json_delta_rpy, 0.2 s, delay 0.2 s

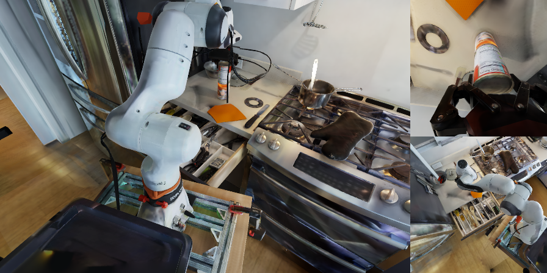R 813 1 187, 35 1 -94, 0 100 1, 81. Camera -344 -251 706, 71 23 -67, 31 -95 0

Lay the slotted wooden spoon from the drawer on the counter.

{"arm": {"position": {"x": -0.4, "y": -0.3, "z": -0.2}, "grip": 1.00}}
